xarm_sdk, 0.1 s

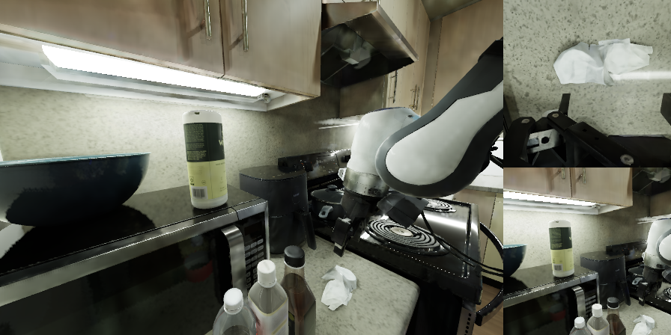R 431 -12 134, 18 0 -98, 0 100 0, 87. Camera 258 408 420, 81 -57 -15, -58 -81 -5
arm.set_servo_cartesian([431.4, -11.9, 134.3, -179.9, 10.4, 179.8])
arm.set_gripper_position(846)

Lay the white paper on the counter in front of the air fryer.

arm.set_servo_cartesian([432.0, -12.9, 134.2, -179.5, 9.6, 180.1])
arm.set_gripper_position(849)
